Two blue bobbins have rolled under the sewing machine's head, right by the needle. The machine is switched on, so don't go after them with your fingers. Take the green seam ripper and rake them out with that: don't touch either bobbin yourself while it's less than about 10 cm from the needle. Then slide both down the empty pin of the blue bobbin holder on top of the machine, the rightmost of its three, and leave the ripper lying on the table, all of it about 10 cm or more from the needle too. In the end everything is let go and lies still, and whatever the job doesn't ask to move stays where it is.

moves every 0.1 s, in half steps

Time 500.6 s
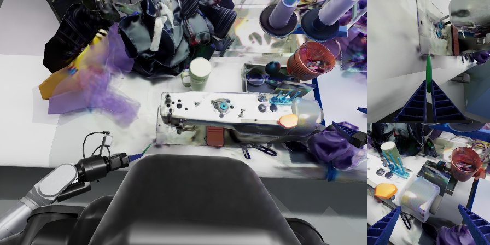C573 R628640298462559571589503545104e618586194 L461704279574555539561421495010e382627206

L550488501476478480490
L550490501476478480490
L550488501478478482490
L548490501478478482490
L550488499478480480490
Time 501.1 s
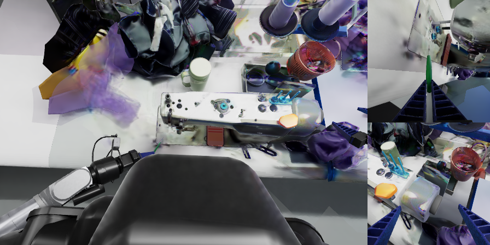C573 R628640298462559571589503545104e618586194 L473702280574551544544414526010e382629212

L550488501478478480490
L553490507478478482490
L553490509478480482490
L546496518483484488490
L538498522489488491490
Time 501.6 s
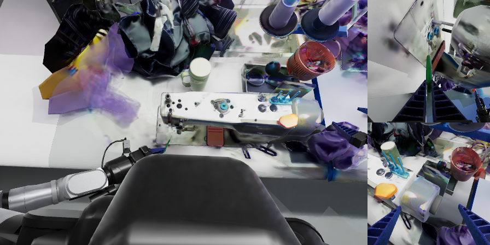C573 R628640298462559571589503545104e618586194 L485700284572549549524416548010e381627231

L530496521491490493490
L522498518493492495490
L515498509
L509500509498498498490
L509502511498496498490
